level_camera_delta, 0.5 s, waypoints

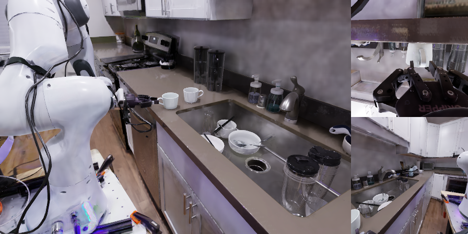R -113 418 1007, 95 11 28, -28 1 96, 42. Camera 471, -1 46 89, 100 2 0

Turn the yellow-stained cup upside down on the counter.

R517516512502505498499
